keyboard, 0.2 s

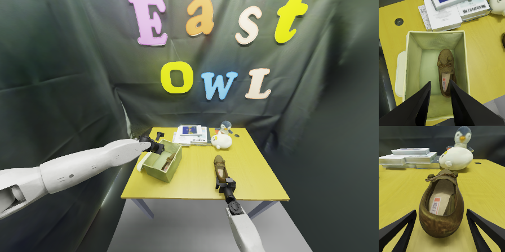R 252 796 385, -2 22 98, 100 0 2, 89. L -200 594 492, 20 84 51, 93 0 -37, 34. Base. Camera 847, 0 61 79, 100 0 0

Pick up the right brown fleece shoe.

R> d1 w1 x40 L> d1 r3 s1
